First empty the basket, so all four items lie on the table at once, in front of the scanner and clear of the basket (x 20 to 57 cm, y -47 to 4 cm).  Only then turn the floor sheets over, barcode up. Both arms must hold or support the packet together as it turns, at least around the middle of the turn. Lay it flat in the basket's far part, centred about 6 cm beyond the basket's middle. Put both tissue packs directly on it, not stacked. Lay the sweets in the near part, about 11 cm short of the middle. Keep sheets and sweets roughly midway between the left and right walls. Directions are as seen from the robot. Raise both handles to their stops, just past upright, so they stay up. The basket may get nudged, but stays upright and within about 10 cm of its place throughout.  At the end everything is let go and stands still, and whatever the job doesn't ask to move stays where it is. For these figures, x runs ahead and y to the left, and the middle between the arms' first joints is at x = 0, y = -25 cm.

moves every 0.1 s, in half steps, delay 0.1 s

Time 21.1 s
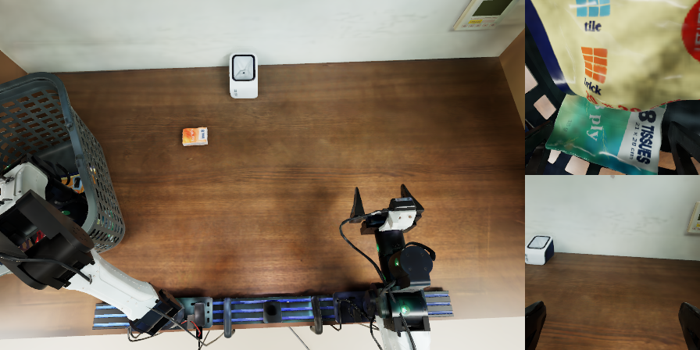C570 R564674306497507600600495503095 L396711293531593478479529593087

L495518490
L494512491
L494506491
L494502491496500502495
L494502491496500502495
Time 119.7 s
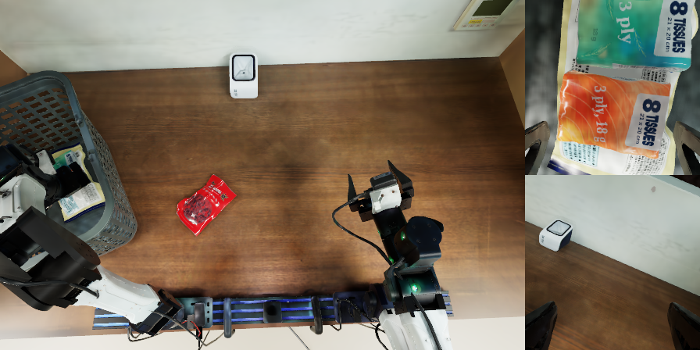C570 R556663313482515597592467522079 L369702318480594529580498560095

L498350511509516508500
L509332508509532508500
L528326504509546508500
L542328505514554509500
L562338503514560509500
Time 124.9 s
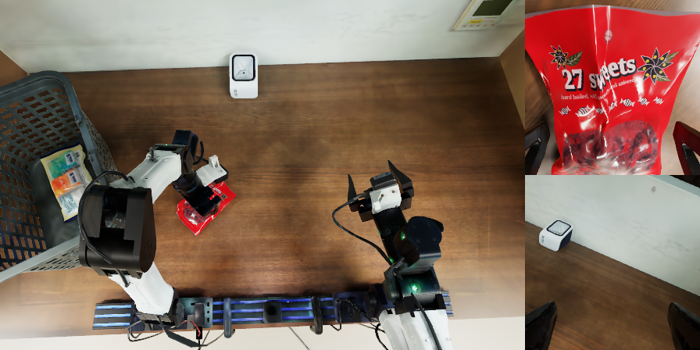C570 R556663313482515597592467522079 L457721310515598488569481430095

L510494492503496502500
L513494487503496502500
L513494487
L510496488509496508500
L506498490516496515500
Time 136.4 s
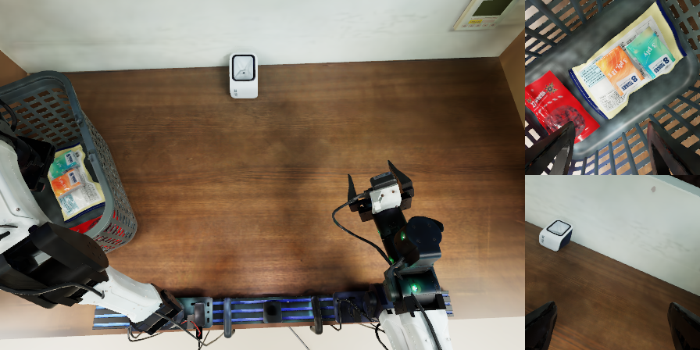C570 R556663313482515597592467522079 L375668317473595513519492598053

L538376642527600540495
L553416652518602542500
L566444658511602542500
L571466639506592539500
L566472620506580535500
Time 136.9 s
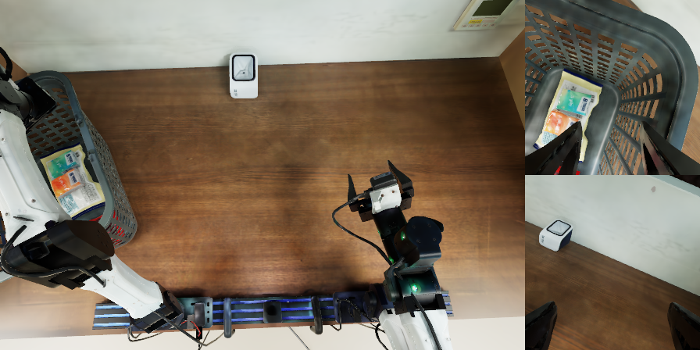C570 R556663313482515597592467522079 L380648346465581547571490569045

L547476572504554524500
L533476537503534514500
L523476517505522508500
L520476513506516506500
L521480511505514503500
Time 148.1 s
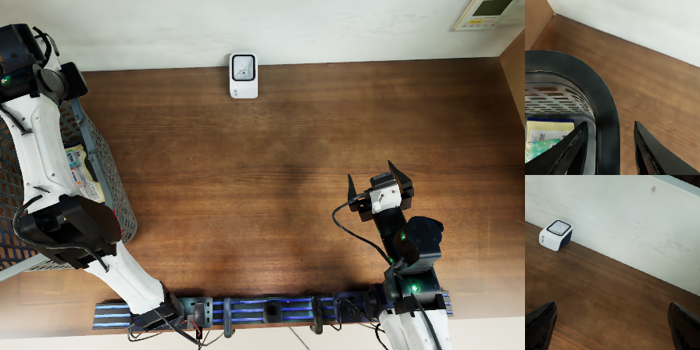C570 R556663313482515597592467522079 L388656364472576558590500544036

hold
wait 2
L499494497
L499490497
L498490499
L499488502
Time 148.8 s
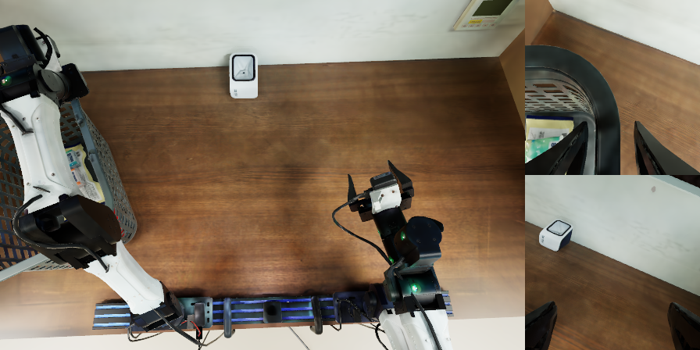C570 R556663313482515597592467522079 L388656363472577557590500544036

L498486503
L498486503
L498486503
L498486503
L498486503
L498488503
L501494503
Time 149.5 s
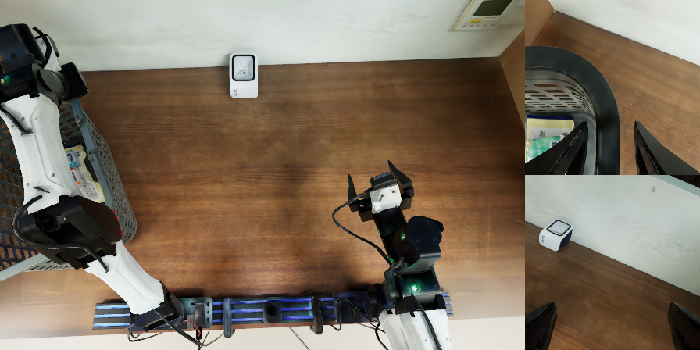C570 R556663313482515597592467522079 L388655363472577557590500544036

hold
hold
hold
L499500502501502498464
L499500502501502498464
L502500501500502500485
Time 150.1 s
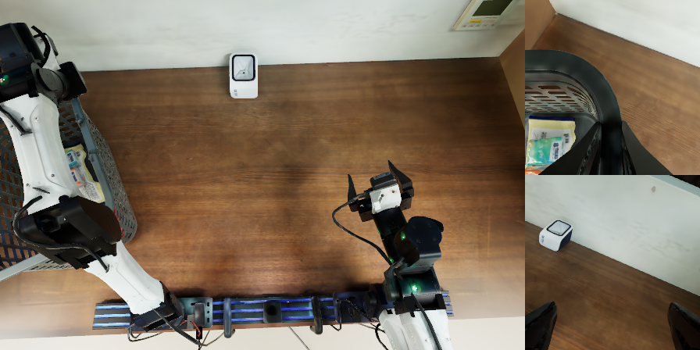C570 R556663313482515597592467522079 L388655363471577558589500545016

L502500501500502500485
L502500501500502500485
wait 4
L502494501508502503490
L502488501515502507490
L504480498526502512490
L508474491529502514490
L511472483533502516490
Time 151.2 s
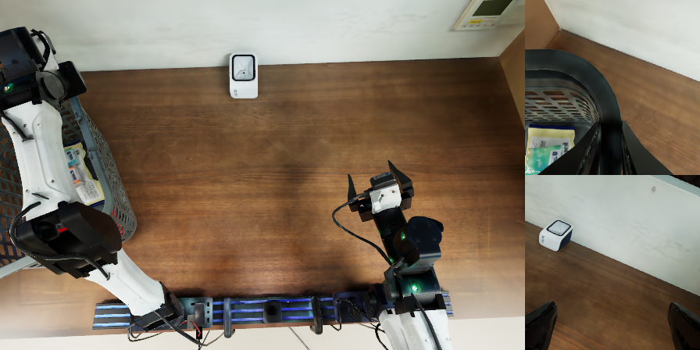C570 R556663313482515597592467522079 L387651365467566567589499545016

L513470480536502518490
L513468475538502519490
L514470474538502519490
L514472471535502520490
L516476470533502519490
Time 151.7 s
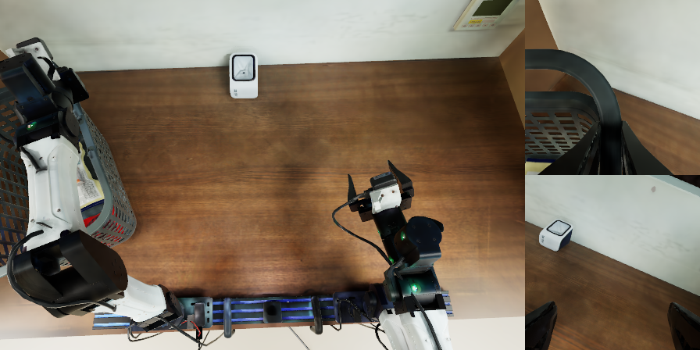C570 R556663313482515597592467522079 L388644363460540582589498545016

L515482472526502514490
L513486472520502513490
L509494478512500507490
L508498484504500505490
L507500485501500503525
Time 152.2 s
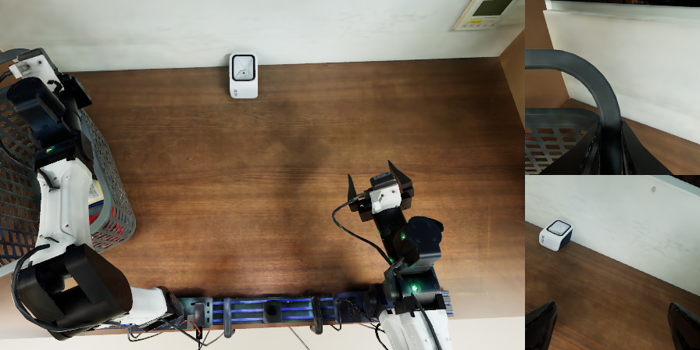C570 R556663313482515597592467522079 L389640361457522588590498544016

L505502484501500503525
L504502486501500503519
L503510488
L503514492
L500512496
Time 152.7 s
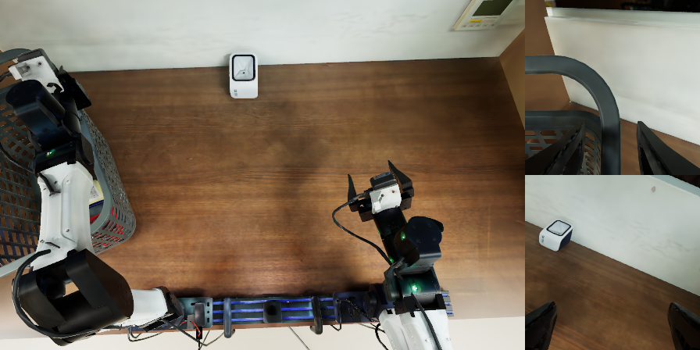C570 R556663313482515597592467522079 L390639360458520588590499543040

L494520506489492502512
L488526516480486506512
L482524524471476520506
L473506535474468533500
L464504531468458544500
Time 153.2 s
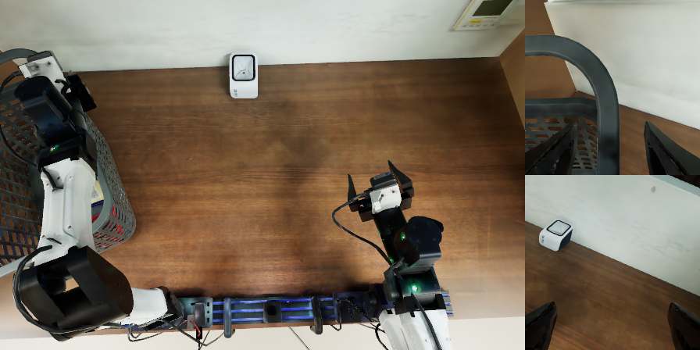C570 R556663313482515597592467522079 L390643360452527584588508547051

L453510522460450548500
L446506511454440547500
L445504501450434546500
L453496489454434539500
L460494482455434533500
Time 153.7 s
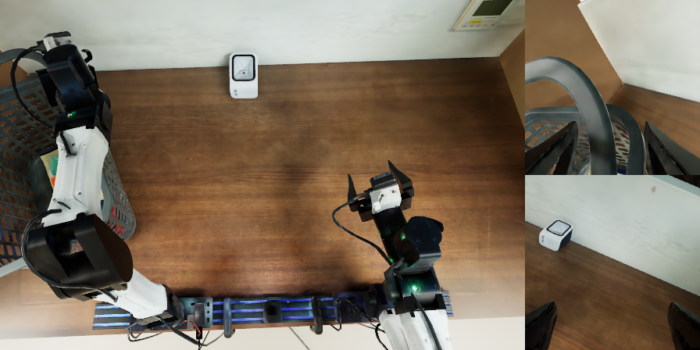C570 R556663313482515597592467522079 L384644365425530559566544561051

L470490476465440525500
L479484477474446522500
L491474469491446514500
L499466464508442510500
L507458462537446505500
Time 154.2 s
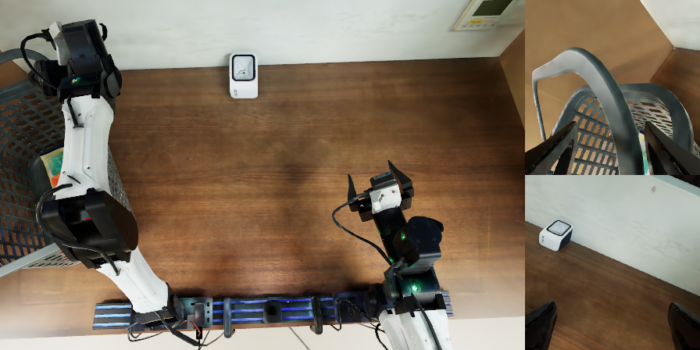C570 R556663313482515597592467522079 L381642359408532524540569561052

L512456463561452505500
L515454457575458505500
L516454456579462505500
L521456452581468504500
L524452444583474503500
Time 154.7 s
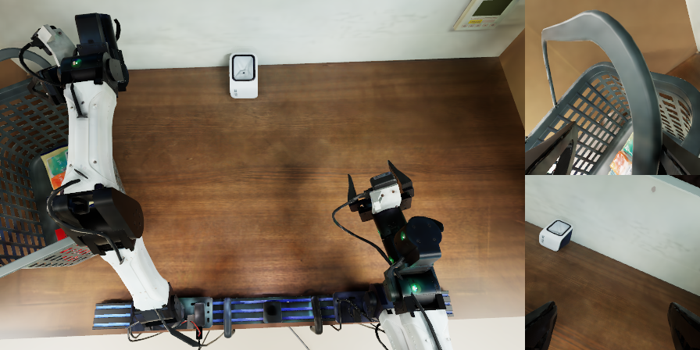C570 R556663313482515597592467522079 L385639351405530509523546586052

L524454435582478502500
L523460434580480501500
L519474436577484499500
L517486440573488497500
L514496447560492495500
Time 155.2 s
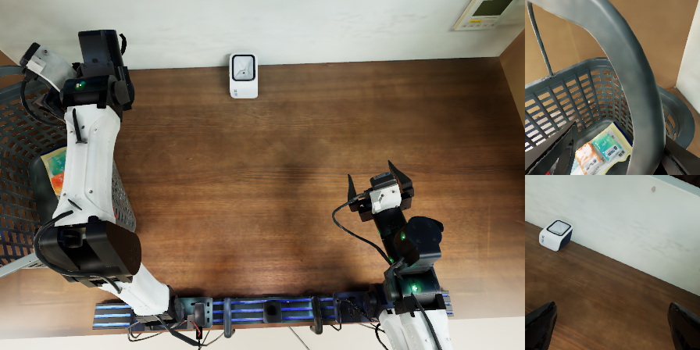C570 R556663313482515597592467522079 L390635342405528516517503598052

L512500455548494495500
L507502474530496498500
L504504486514496500500
L501502491504494500500
L501500491501494503500
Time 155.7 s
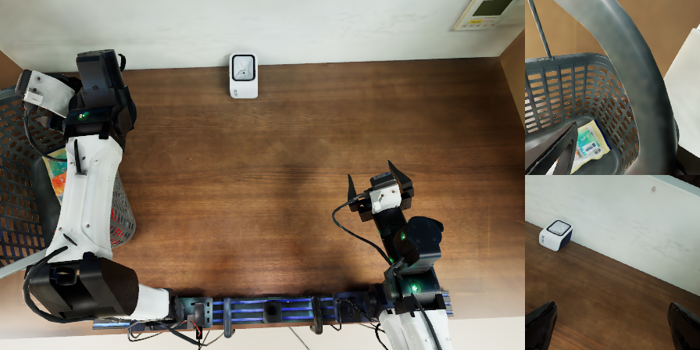C570 R556663313482515597592467522079 L392635336406527522516477596052

L499500490501494503500
L499500490498494503500
L498500492498494503500
L500498493
L498498496
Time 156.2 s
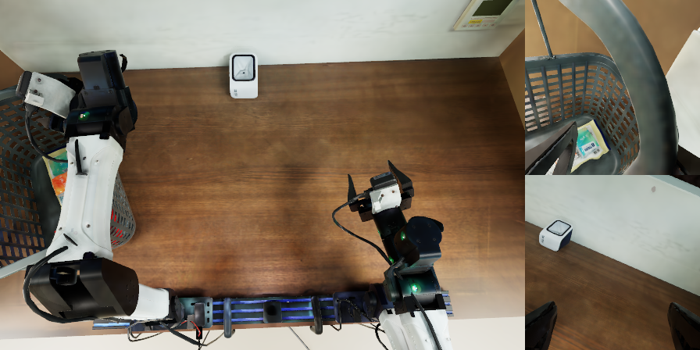C570 R556663313482515597592467522079 L392635336406526522515476596052

L497498498
hold
hold
hold
hold
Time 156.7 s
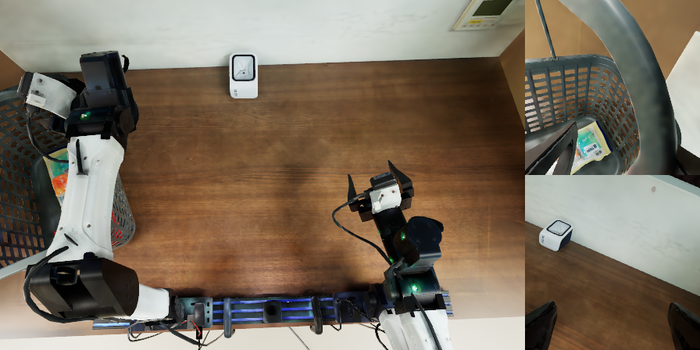C570 R556663313482515597592467522079 L392635335406526520515477596052

L503496518
L508492536
L521486537
L540488535506502499500
L575480519509504496500
L602472507514504497500
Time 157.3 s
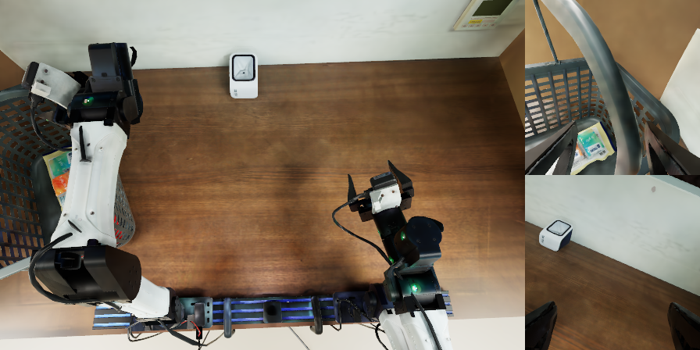C570 R556663313482515597592467522079 L397632336405526517514487598052

L575480467523496479500
L537494434533486459500
L491512398536476447500
L471526378535470441500
L459532351525470442500
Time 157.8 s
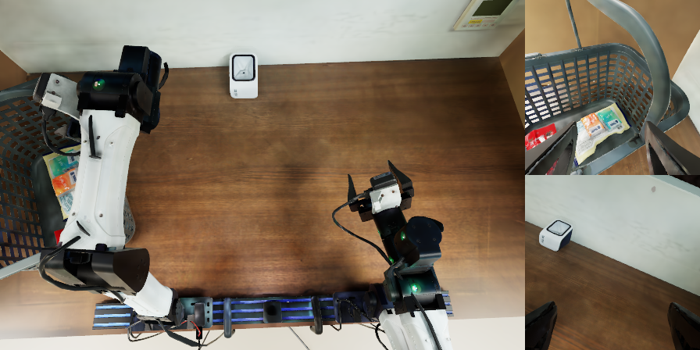C570 R556663313482515597592467522079 L405630323408538512507485599052

L460538342516472444500
L467550347508474446505
L471558351504476446505
L472566357499478445500
L475570359498480444500
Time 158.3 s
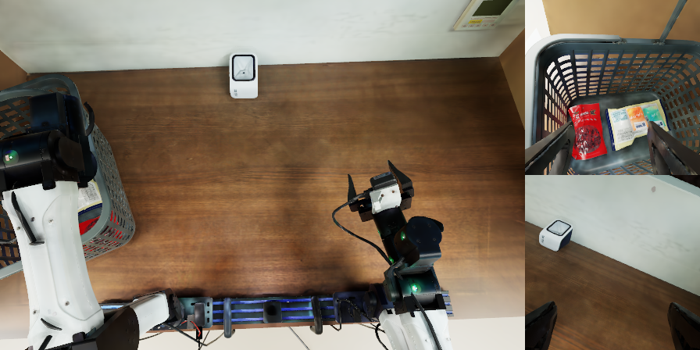C570 R556663313482515597592467522079 L393634287422562494475477594056

L481580396501486446500
L486590432503494450500
L493588477503506462500
L497580501503512473500
L504550512503514483500
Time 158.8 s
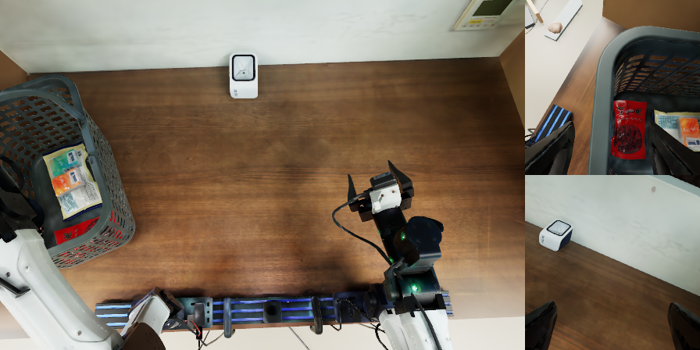C570 R556663313482515597592467522079 L386647266441579482454487588056

L508528510505510489500
L507512511507508493500
L505510510507506493500
L505510510506506494500
L505510510506504494500
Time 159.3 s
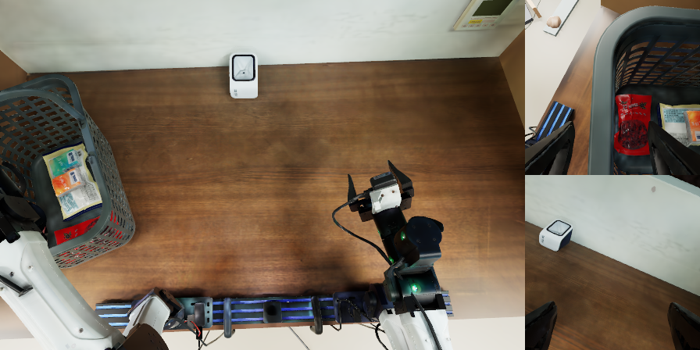C570 R556663313482515597592467522079 L386651266444581483457489590056

L505508508506504494500
L503506507505502496500
L502504504
hold
hold
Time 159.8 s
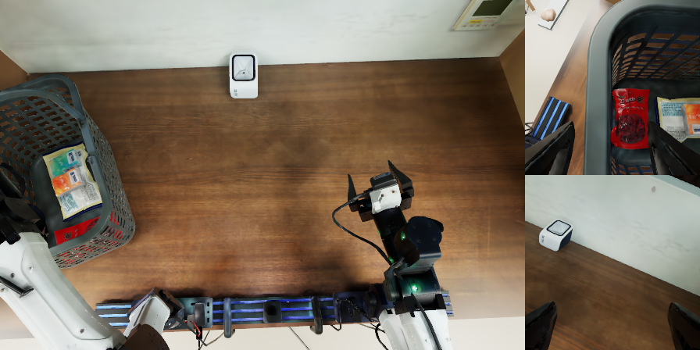C570 R556663313482515597592467522079 L387652267446583486458487590056

hold
hold
L490518501
L480536502501500503500
L482538505
L491528511
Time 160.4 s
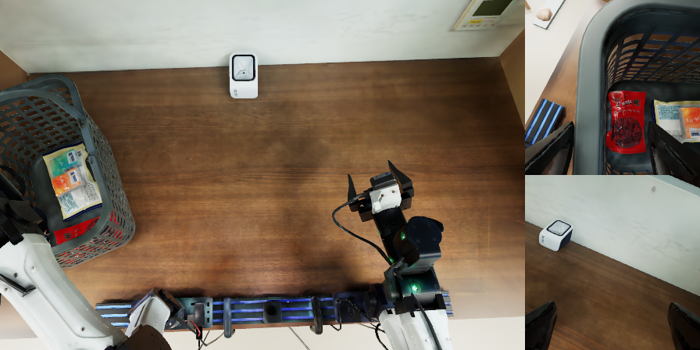C570 R556663313482515597592467522079 L384657268445582487458485590056

L494512513
L494506513
L495506511
L494506510
L494504510
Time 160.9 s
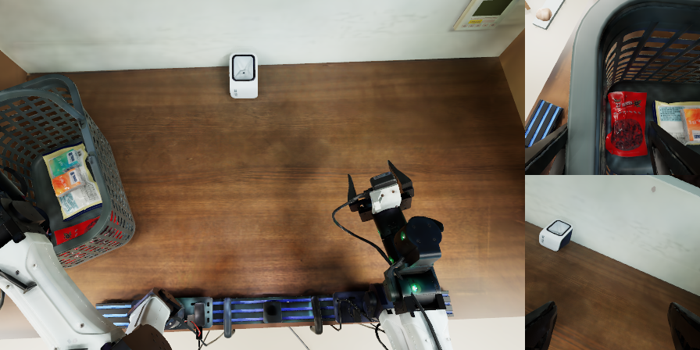C570 R556663313482515597592467522079 L384657268444582487458485590057

L495504511
L495504508
L495504508
L496502510
L496500510
L499498509
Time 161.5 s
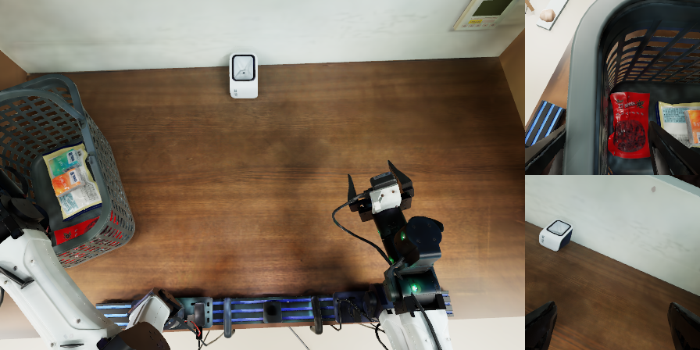C570 R556663313482515597592467522079 L383658268445582485457488590057

L499496509
L502496508
L502496508
L500496507
L501496506
L500496504
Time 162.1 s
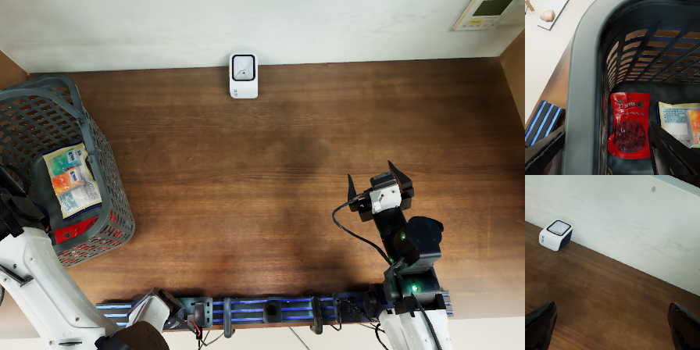C570 R556663313482515597592467522079 L383659269445582485457488590057

L501496503
hold
hold
hold
hold
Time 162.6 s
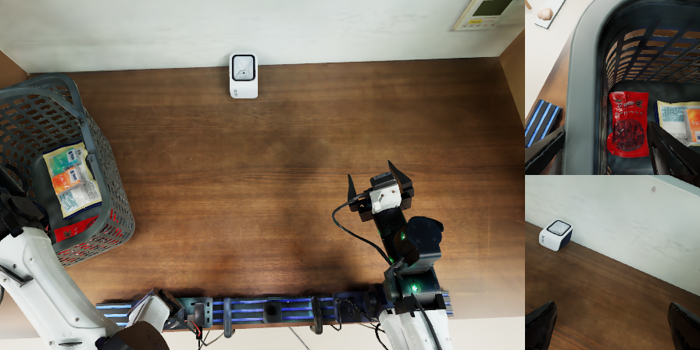C570 R556663313482515597592467522079 L383658270445583486458487590057

L499496502
L498492503
L498484503
L500478500
L500466500499498502500
L498458503502498504500
L496450507506496509500
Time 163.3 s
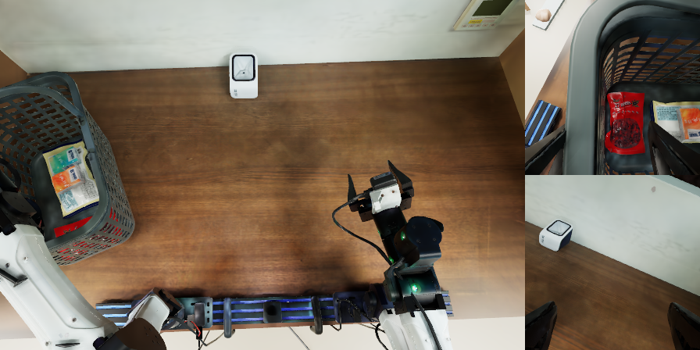C570 R556663313482515597592467522079 L383653271444582488458485590057

L494444510509496513500
L491438514513496517500
L489436517516494520500
L485432524520494520500
L481428530525492520500
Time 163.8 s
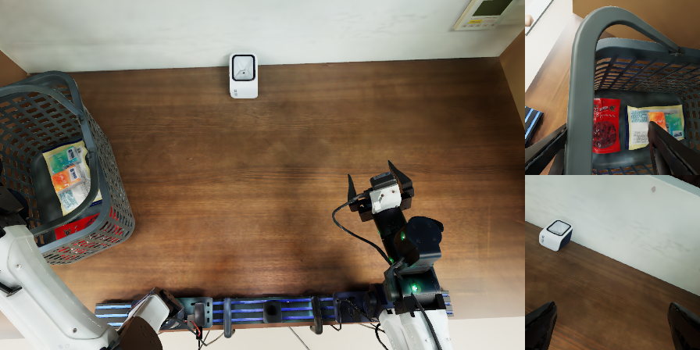C570 R556663313482515597592467522079 L382638275435576497461470587057

L474428541529492521500
L472430548532492518500
L466442557531494515493
L462450564535496512493
L460470571530498509489
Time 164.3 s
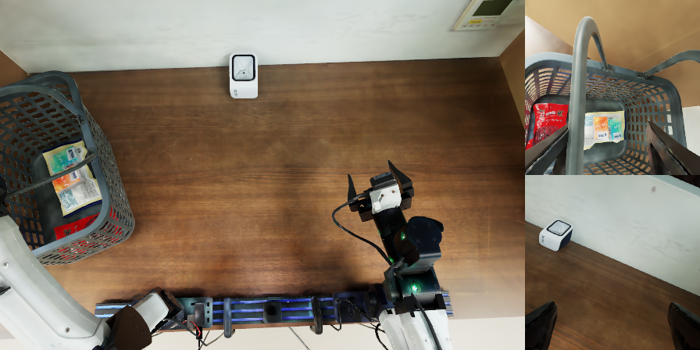C570 R556663313482515597592467522079 L376621287424563515467443575053

L458484578526498504493
L457500584516498501492
L456510585508498498494
L460516574
L463518562
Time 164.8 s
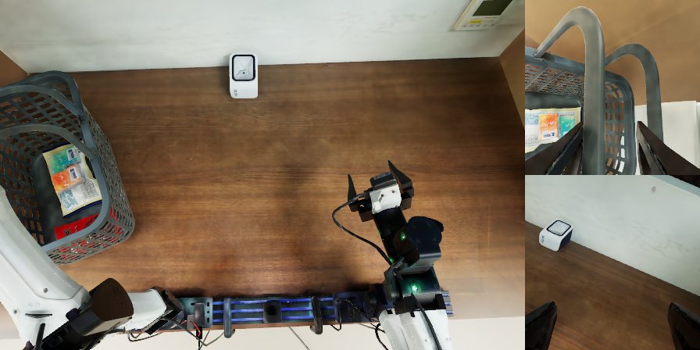C570 R556663313482515597592467522079 L367616307422556527471429564039

L473514540498494499500
L478510524497494501500
L487508513
L492506505
L496504500
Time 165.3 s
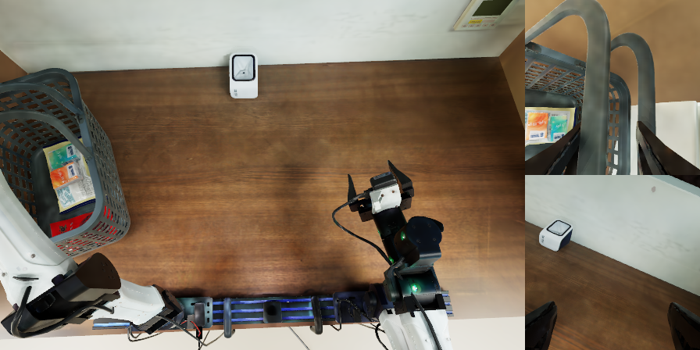C570 R556663313482515597592467522079 L363618315422557527470429564039

L497504498
L497504498
L497504498
L497504498
L497504498
L497504498
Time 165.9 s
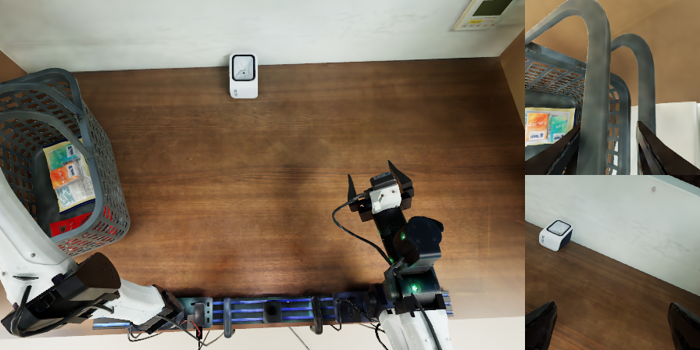C570 R556663313482515597592467522079 L363618315422557526470429564039

L497504498
L497504498
L501512491498498499506
L503520483498498499506
L508520479497498498509
L515516472495498497506
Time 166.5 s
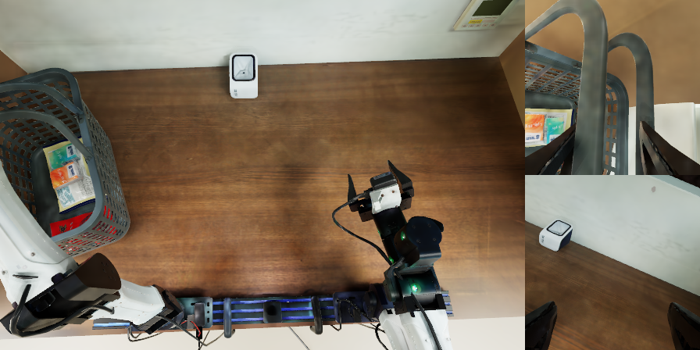C570 R556663313482515597592467522079 L362619316421556527471428563045

L527500472
L538490470
L558470461
L569446454
L569430447505498508508
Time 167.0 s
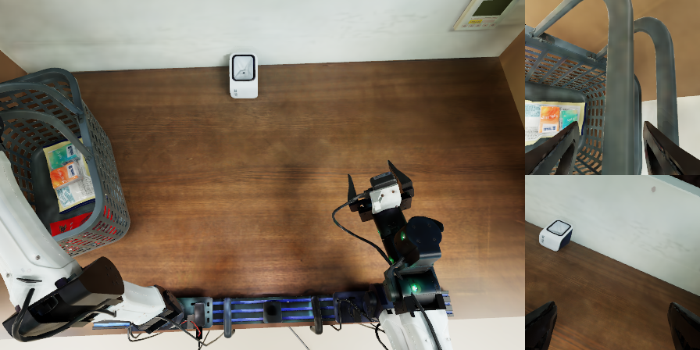C570 R556663313482515597592467522079 L371620314425561524469434569050

L560430443505498510508
L549446441499498509500
L535460451497498508500
L528470456497498508513
L524476458496500507513
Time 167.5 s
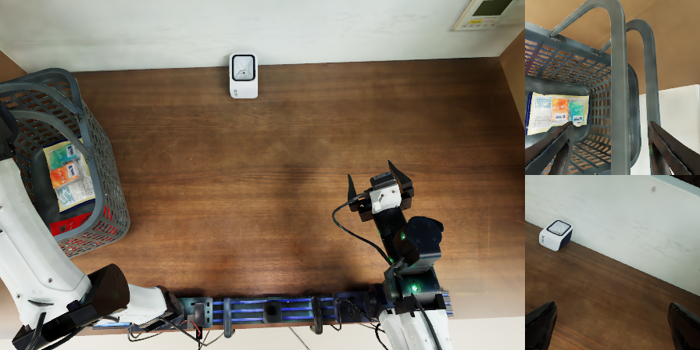C570 R556663313482515597592467522079 L380613310423559526473434570060

L523476456496500507507
L521476456497500505500
L519478458497500505500
L518478460496500507500
L518478460496502507500
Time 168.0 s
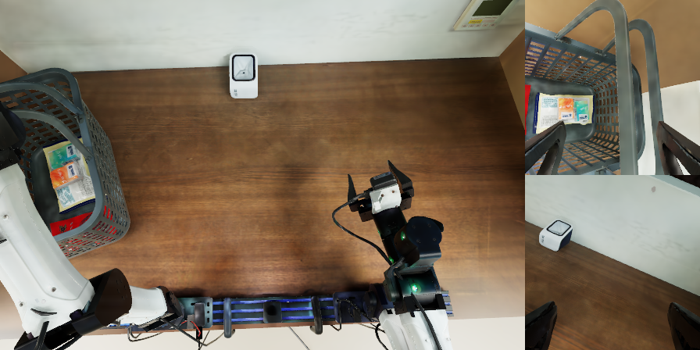C570 R556663313482515597592467522079 L384611307423558526475435572070

L516478460496500507500
L512482463497500505500
L509484468
L506486468
L506486468
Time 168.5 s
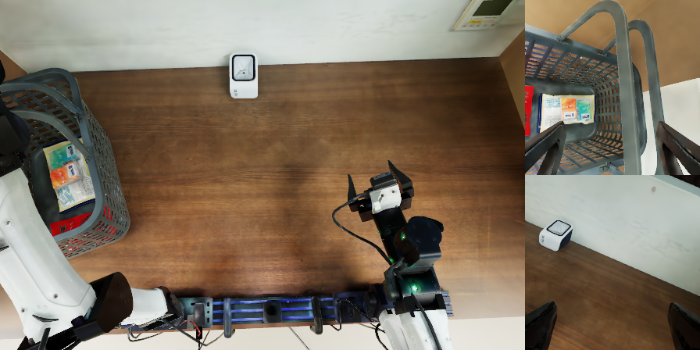C570 R556663313482515597592467522079 L385610306423558526477436573070

L506486468
L505486470
L504488474
L501494484
L499502494
L497506501
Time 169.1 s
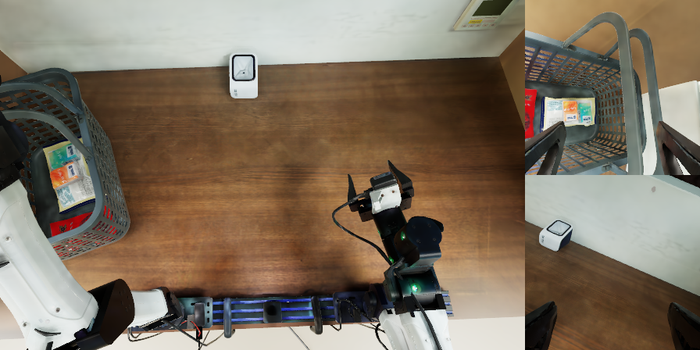C570 R556663313482515597592467522079 L386608302421556526478435573070

L497506501
L497506501
L497506501
L499506502
L500506504
L500506504
L499504502
L499504502
L499504502
L501504503
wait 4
